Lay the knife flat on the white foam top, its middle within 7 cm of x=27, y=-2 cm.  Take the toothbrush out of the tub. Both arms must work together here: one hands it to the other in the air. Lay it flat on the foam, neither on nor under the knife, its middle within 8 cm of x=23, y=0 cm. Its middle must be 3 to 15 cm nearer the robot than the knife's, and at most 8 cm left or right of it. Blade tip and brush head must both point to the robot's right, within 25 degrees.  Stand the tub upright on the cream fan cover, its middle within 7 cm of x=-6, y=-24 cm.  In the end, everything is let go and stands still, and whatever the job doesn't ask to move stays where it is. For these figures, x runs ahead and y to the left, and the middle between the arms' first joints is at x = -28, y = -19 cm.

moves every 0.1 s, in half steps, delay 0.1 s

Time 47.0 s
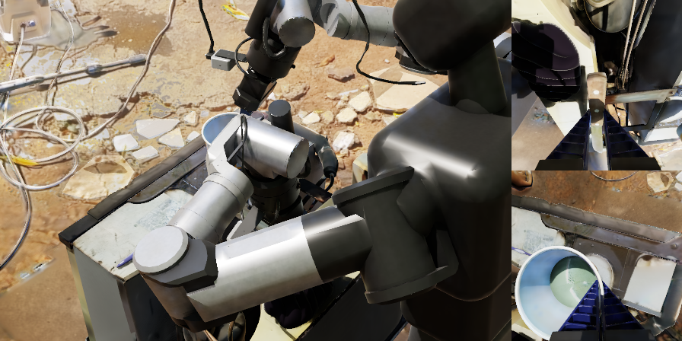C542 R496738549458591502532512594005e585682549 L509751477510598519428494569021e475688403

R608496484501466501496 L385496437505498506490
R599496454499464501496 L374496461505498506490
R592496440499466501496e580520513 L366496482505496506490e512478457
R578496420501464501496e561520504 L365496513505496506490e501508499
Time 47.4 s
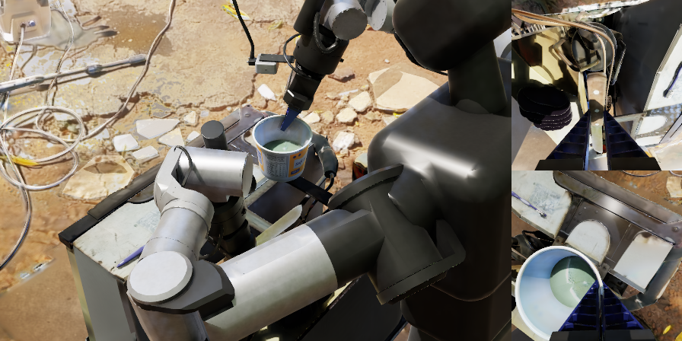C542 R517738542459591491507512599005e604685555 L484751468506597523429488569021e476680387

R570496414501466501496 L370496536505496506490
R563498403499464501496 L379494563508496506490
R560502403500464500496 L387494575507496505490
R556512405501468501496 L393500582504498504490
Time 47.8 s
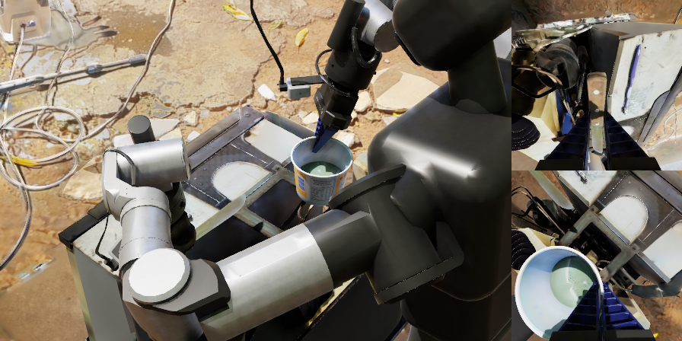C542 R531738523462591482482512598005e613688555 L458750479502596527429482568021e475683397

R556522407501472501496 L393504585
R544538430500482500496 L402522580501498501490
R530548450499490501496 L409536573
R515544472e513536485 L443550542
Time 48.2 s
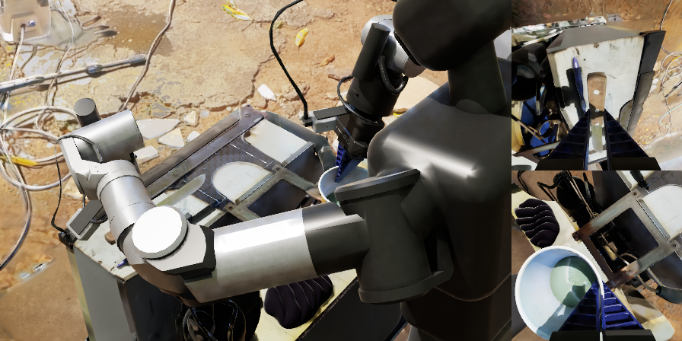C542 R539745509464591478469511594005e616692554 L438756496500596529430480568021e474686418

R506534486e508530488 L474552516
R500522494 L490540501
R500514497 L497524503
R500506497 L498508504
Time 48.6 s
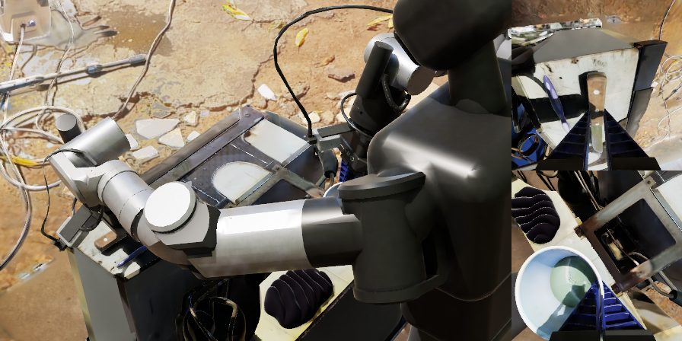C542 R540750508465591477468512594005e618696552 L435764498500596529428480567021e477688428

hold
hold
hold
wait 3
R500500500500500500526 L500498500503500500518
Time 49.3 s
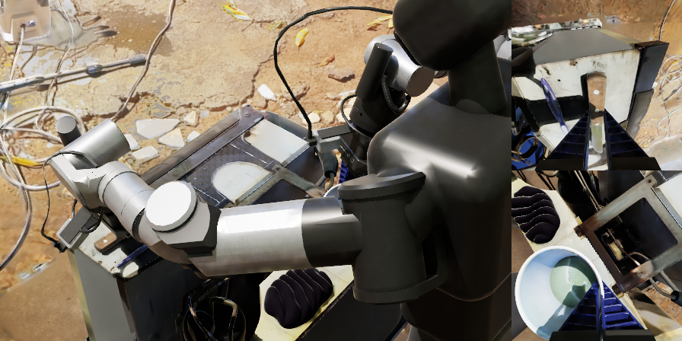C542 R540751508465591476468512594005e618696552 L435764498500596528428480567021e477688429

R500498500500500500526 L500498500503500500518
R506486503500500500518 L499484493500498500514
R511472506 L502470490
R517450525 L501444480
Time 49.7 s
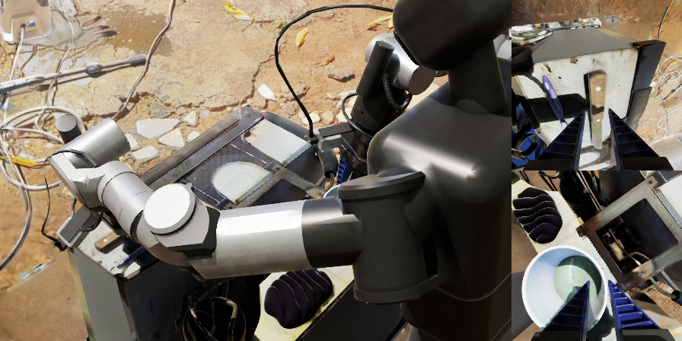C542 R541748508465590476468513594029e620693553 L435761497499596529428479566037e476686425

R523432536 L504426472
R519428559503500500511 L504412463500502500505
R516432573503500500511 L510412455500502500505
R507450570503504500510 L510432461501500501505
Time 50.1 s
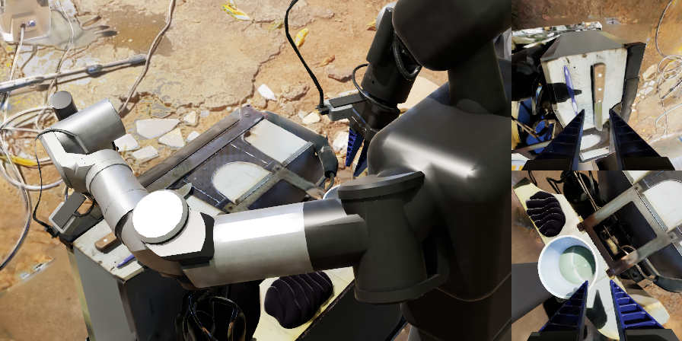C542 R546734517465591475467513593040e624685555 L436744490500596529428480566042e473681417

R502466555501504501505 L511452468
R503484530 L509478481
R501496513 L502494493
L503502497e503508503
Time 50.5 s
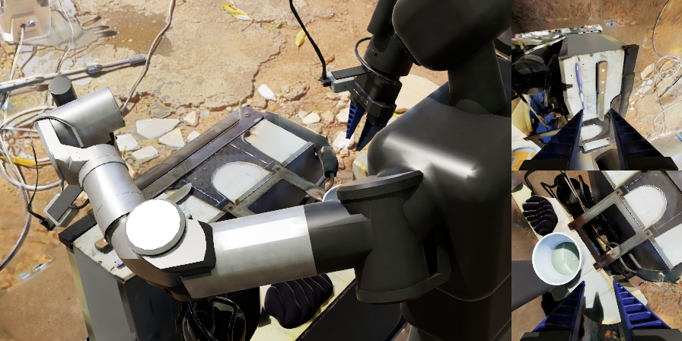C542 R546730524464590476468512594044e628680556 L437737486499596529428479566044e472678410

hold
hold
hold
hold
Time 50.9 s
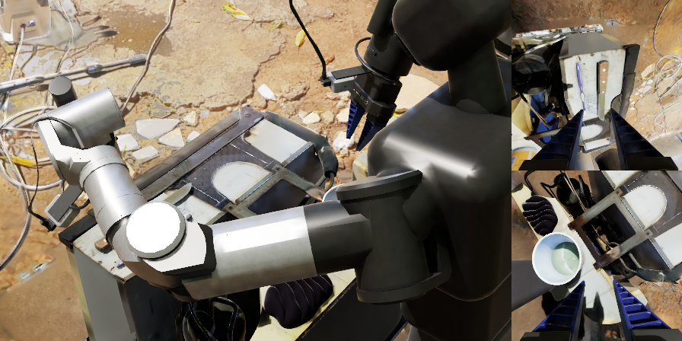C542 R546730524464590476468512594044e628680556 L437738486499596529428479566044e472679411

hold
hold
hold
hold
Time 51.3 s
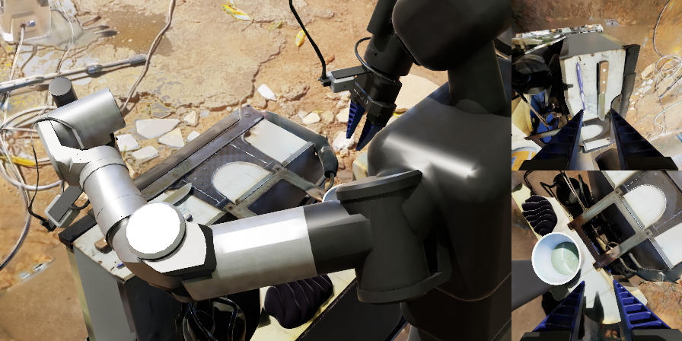C542 R546730524464590476468512594044e628680556 L437738486499596529428479566044e472679410

hold
hold
hold
hold
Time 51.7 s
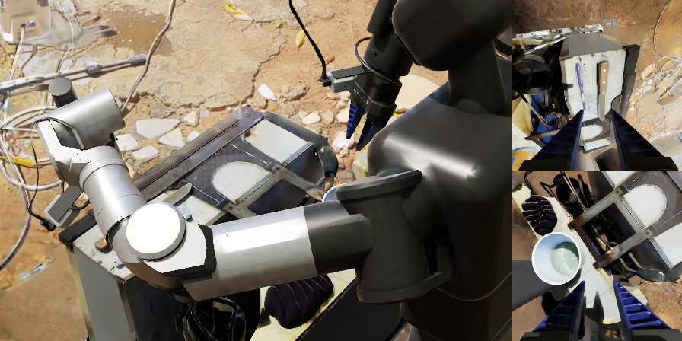C542 R547730524464590476468512594044e628680556 L437738485499596529428479566044e472679410

hold
hold
hold
hold
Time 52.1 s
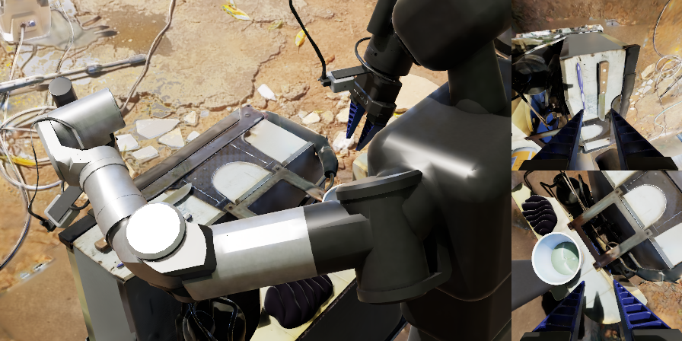C542 R547730524464590476468512594044e628680556 L437738486499596529428479566044e472679410

hold
hold
hold
hold
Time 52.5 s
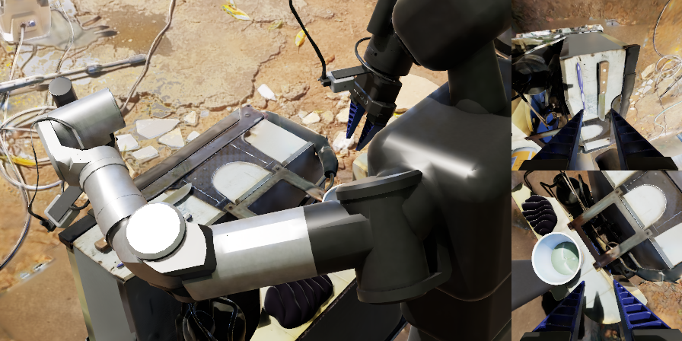C542 R547730524464590476468512594044e628680556 L437738486499596529428479566044e472679410

done
